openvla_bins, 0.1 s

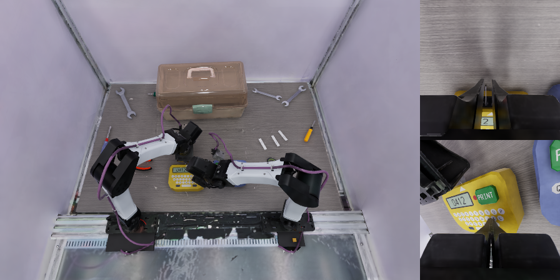R -58 161 962, -30 1 95, 82 52 26, 0. L -107 86 1040, 0 16 99, 100 -2 0, 13. Camera 972, -1 -50 -87

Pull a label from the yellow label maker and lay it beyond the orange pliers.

128 128 128 128 128 128 0 128 128 128 128 128 128 35
